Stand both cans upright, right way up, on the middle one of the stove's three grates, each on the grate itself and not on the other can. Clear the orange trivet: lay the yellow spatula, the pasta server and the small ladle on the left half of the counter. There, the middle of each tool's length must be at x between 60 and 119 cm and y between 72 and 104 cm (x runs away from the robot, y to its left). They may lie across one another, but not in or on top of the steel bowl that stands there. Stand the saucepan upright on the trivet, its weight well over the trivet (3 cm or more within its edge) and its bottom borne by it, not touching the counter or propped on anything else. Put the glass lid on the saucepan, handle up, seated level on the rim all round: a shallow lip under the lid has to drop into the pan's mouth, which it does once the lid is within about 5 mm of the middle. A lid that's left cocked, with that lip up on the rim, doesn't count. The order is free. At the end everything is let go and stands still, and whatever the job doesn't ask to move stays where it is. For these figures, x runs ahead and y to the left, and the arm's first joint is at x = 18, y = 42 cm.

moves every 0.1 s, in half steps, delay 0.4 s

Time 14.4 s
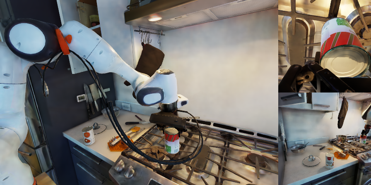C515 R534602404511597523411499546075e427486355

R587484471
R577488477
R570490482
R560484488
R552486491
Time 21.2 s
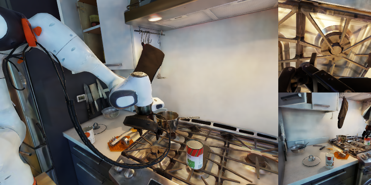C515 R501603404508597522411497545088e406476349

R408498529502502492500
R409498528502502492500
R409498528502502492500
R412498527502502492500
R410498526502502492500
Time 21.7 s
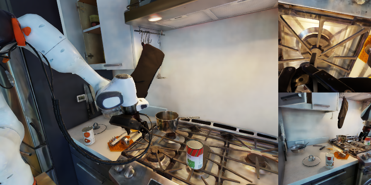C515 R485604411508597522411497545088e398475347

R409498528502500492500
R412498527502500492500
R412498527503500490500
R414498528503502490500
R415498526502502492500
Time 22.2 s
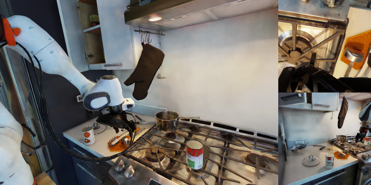C515 R468605418508597522411497545088e390474344

R415498526504502493500
R417498527504502493500
R419498526505502491500
R418500528504502493500
R416500529504502493500
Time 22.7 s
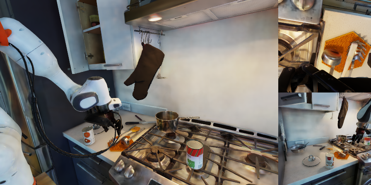C515 R451606425508597521411497545088e383473342

R419500530504500493500
R419500530505500494500
R421500531505500494500
R421502531505502494500
R421502531505502494500
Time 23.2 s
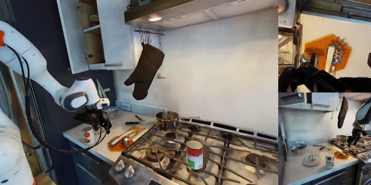C515 R434606431508597521411498545088e378474341

R422504534505502494500
R421504536505500494500
R421504540505500494500
R421502545505500496500
R421504549505500496500
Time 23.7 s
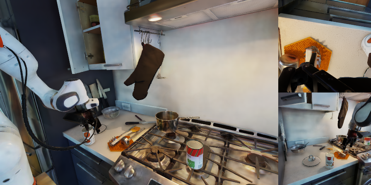C515 R417607438509597521411498545088e374474340

R423508553
R449508541
R456512542
R460514543
R459516544
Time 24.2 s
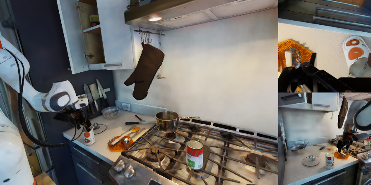C515 R401608444511597521411501545088e371475341

R467514537
R475514536504500505500
R479514536504500505500
R482514536504500505500
R480512535504498505500
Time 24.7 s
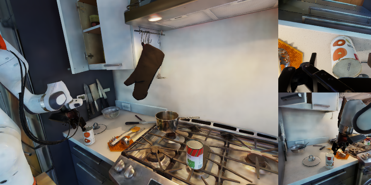C515 R391609449513597521411502546088e370475345

R481510533506498505500
R484510532506498505500
R486512531504498505500
R486514531504498505500
R488510528504498505500e523502530
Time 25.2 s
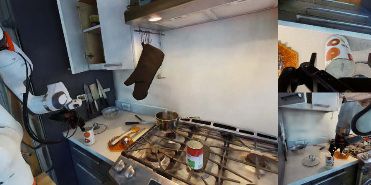C515 R389611452513597520411502546088e373476350

R487506525506498505500e518502523
R487502520506498505500
R489500517506498505500
R490498515507498504500
R490498515507498504500
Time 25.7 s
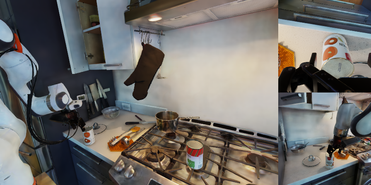C515 R388613455514597520411503546088e376476354

R492500512
R495502506
hold
hold
hold
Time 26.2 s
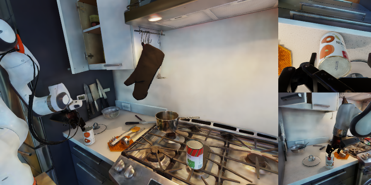C515 R387613457512597523411500546088e377476355

hold
hold
hold
R513508500
R525516504
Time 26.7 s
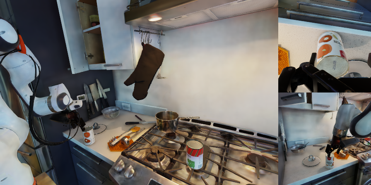C515 R387613457511597523411499546088e378476356

R527518509
R520518513
R509514518499502506500e507506526
R512516529e464514535
R517524533
R525532535
R529536531497498492500
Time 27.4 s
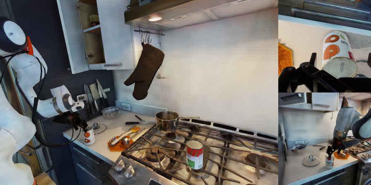C515 R391617458512597523411500546088e381477360

R528536528498498490500
R525532526498498490500
R521526524499498493500
R519524523499498493500
R516518522498498495500
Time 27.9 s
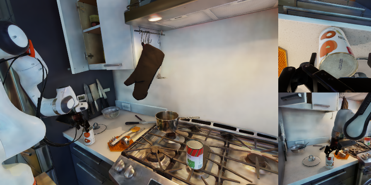C515 R392619462509597523412497547088e378479365

R516518522
R516518522
R514516521
R513514518
R511512514
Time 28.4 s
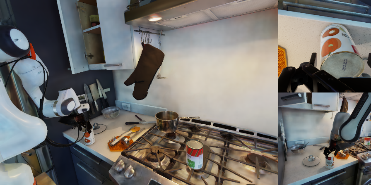C515 R394622465510597523411498546088e375481369

R510510512
R508510511
R508510511
R507508508
R505506507
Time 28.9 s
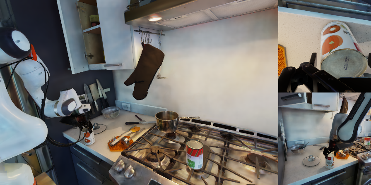C515 R395623466510597523411498546088e374482371

R503504504
hold
hold
R497498496
R497498496
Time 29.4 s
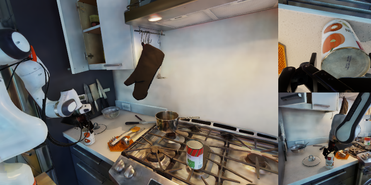C515 R396625467512597523411500546088e372483373

R497498496
R497498496
R497498496
R497498496
R497498496
R497498496
R497498496
R497498496
R497498496
R497498496
R497498496
R497498496
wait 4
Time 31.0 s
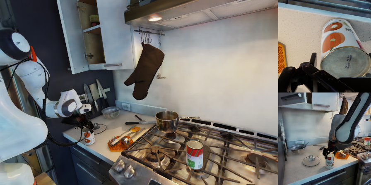C515 R396625468512597523411500546088e372483373

hold
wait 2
R503500499500500500460
R503500499500500500460
R503500499500500500460
R502500501500500500460
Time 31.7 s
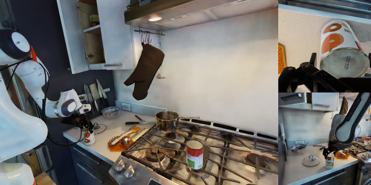C515 R395624467511597523411500546088e372483373

R502500501500500500460
R502500501500500500460
hold
hold
hold
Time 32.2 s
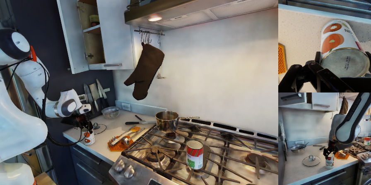C515 R395624467511597523411500546075e372483372

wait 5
R501486512504500500490
R499470524508500502490
R503444520508498502490
R508420515508498502490
R521412495506498501490
R531418475504500505490
R526438462503502508490
R517460459503502511490
R516466456504502513490
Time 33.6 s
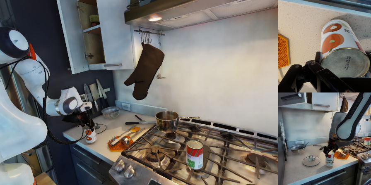C515 R400617469514596525410502544075e377481368

R523462456505502512490
R536454456506504510490
R545448456506504510490
R547446457509502509490e615520381
R546450458510502507490
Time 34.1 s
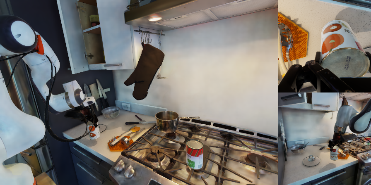C515 R410610460515596523410503544075e396476355

R547454457509500505490
R548458455510500503490
R550462456508498502490
R554466456509498500490
R559470456507496499490
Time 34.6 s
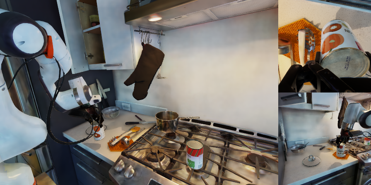C515 R422605450512597523411501545075e413478340

R559472459507496499490
R561474460507496499490e526536410
R565476461508496497490e522536414
R565478461508496497490
R568482460508496497490
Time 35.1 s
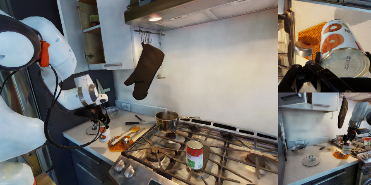C515 R436602438512597523412500547075e421482322

R569484461507496499490
R570484464508496497490
R574486466508496497490
R577484468506496496490
R581484470506496496490
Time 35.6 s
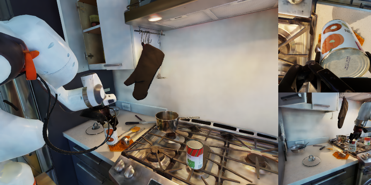C515 R449601429512597523412500547075e423487310

R585482470505496494490
R587482471505498494490
R587482471505498494490
R588482469505498494490
R590482470505498494490
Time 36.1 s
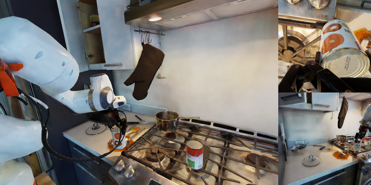C515 R462601418510597523412498547075e424492300

R590484470505498494490
R590482470505498494490
R591482468504496493490
R591482468504496493490
R591480468504498493490
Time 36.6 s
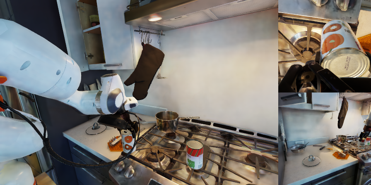C515 R479601408510597524412498547075e423496293

R592478466504498493490
R589478467503498495490
R590476465503498495490
R590476465505498496490e511510497
R588476469505500496490e511508501
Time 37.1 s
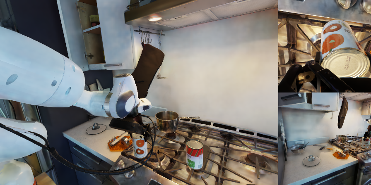C515 R492601399511597524411499546075e424499290

R589476467
R589476467
R590476470
R592480473
R595484477
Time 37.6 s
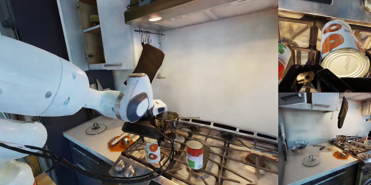C515 R507601388512596524411499546075e425503286

R597486482e541514521
R599492486e547514526
R600496489
R603502492500498496490
R600506498
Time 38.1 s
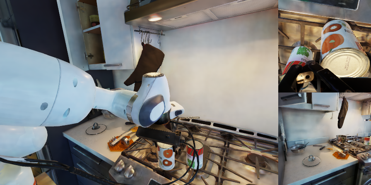C515 R523601376512596524412499547075e428507285

R579500509
R569506515
R559510517
R548506516
R538508517
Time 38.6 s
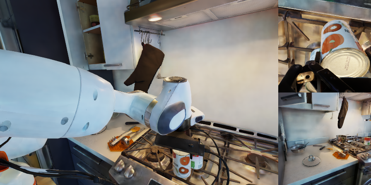C515 R538605370512596524411499546075e435511287

R530508520498500495490
R526502520497500492490e518496523
R524500519497500492490
R522496518497500492490
R523494516497500492490
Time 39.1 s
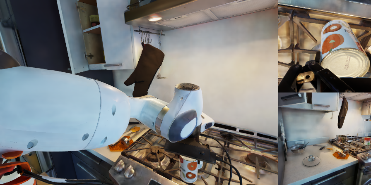C515 R542611369510596525411497546075e440515288

R520498515497500492490
R516502513496500494490
R512506511496498495490
R512506511496498495490
R512506511496500495490
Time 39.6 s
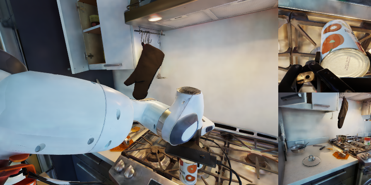C515 R542613369509597525411496546075e441516289

R512506511496500495490
R512506511496500495490
R512506511496500495490
R512506511496500495490
R511506510496500495490
R508506506496500495490
R505506503
R504506502
R500506500
R498504499
R497504496
R497504496
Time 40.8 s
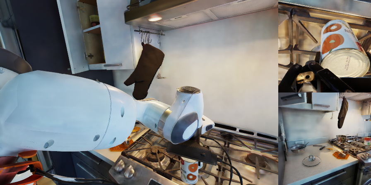C515 R544613371510597524411498545075e442516290

R497504496
R497504496498504499514
R497504496498504499513
R497504496498504499513
R498498499500502500506
R501488503
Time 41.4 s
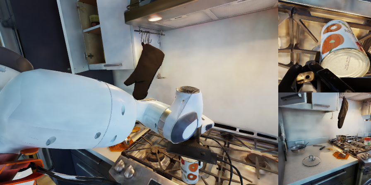C515 R544613371510597523411499545075e442516291

R500486504
R498486504
R498488504
R497492501
R496496498
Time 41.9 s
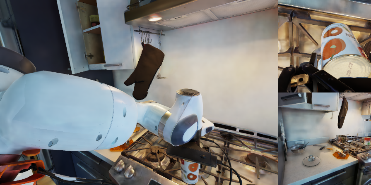C515 R544615370510597522411499545088e443516291

R495498497
R495500497
R495500497
R494500499
R496500500
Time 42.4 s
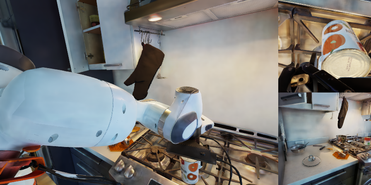C515 R544614371511597522411500546087e443516291

hold
hold
hold
R503484511
R510470521
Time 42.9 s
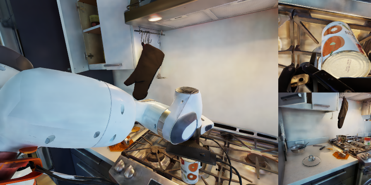C515 R544614370511597523411499546087e442515291

R515448532
R520434540
R507438553
R492448563
R473466569496502500460
R462478570496504500460e496456543
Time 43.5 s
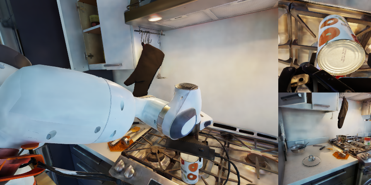C515 R544609374511596525411498545087e442515292

R452492567496504498460e492456538
R448498566497504496460
R448506566498504495465
R448512566500504496475
R449516564501504494485
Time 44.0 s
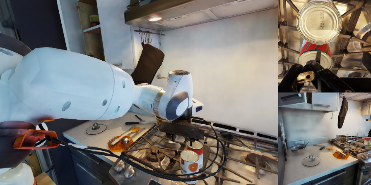C515 R538601388509596525411497545063e443510297

R451520565501504494495
R454522564502504492500
R455524565500504491500e499468546
R457524566501504489500e498466553
R460526565501502489500
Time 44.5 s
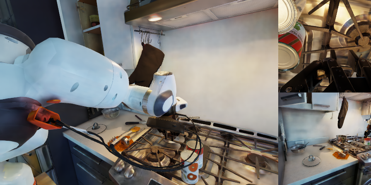C515 R526603401509596526411496545027e442506302

R462524566499502488500
R462522566499502488500
R461522568501502489500
R462520570501502489500
R462520570501502489500e499472572
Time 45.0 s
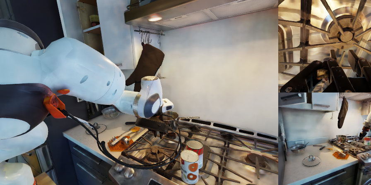C515 R514608414509596528411495546027e443503308

R461518572501502489500e497472575
R461518572501502489500
R461516572502502487500
R460514574504502488500
R458516573504502488500
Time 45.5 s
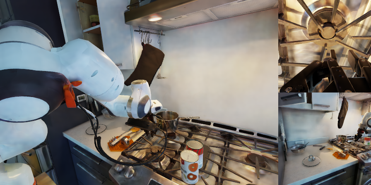C515 R503612427510595529412495547027e444500317

R455516574503502490500
R454516576503502490500
R454516577505502491500e491486583
R455516578505500491500e490488585
R458516577505500491500
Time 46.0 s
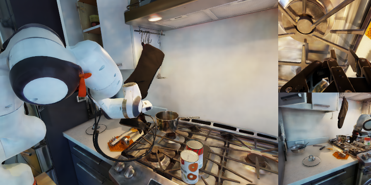C515 R493616440513595530412497548027e445498329

R459514580505500489500
R458514582505500491500
R456516581505500491500
R457520584504500493500
R457524584505500494500
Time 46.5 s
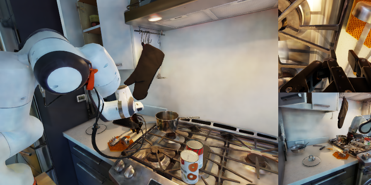C515 R481621453514594531412497548027e445497341

R472520564505498496500
R476524560
R481528555e508526549
R481532555e513530549
R482530547
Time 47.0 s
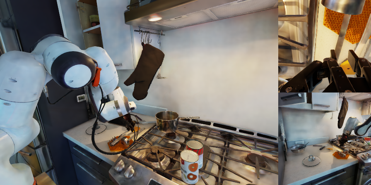C515 R472623465517594531413500549027e444498352

R482530547
R488532541
R492534538
R490536537
R491534536
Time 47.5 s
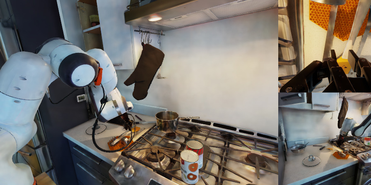C515 R468625471518593531413501549027e443499359

R492534534
R494534533
R495536531
R495532527
R495530522
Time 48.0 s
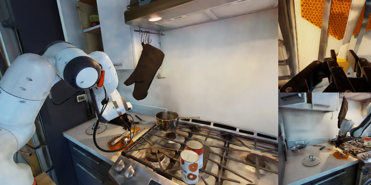C515 R467628474518593531413500549027e443501362

R496526521
R497524519
R498522517
R496522516
R497522514
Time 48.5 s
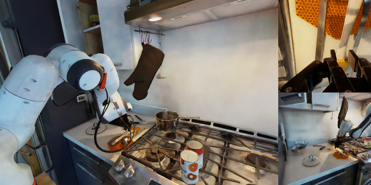C515 R466629476517593532413500549027e445503363

R496516512
R501508507
hold
R503496499
R502496496
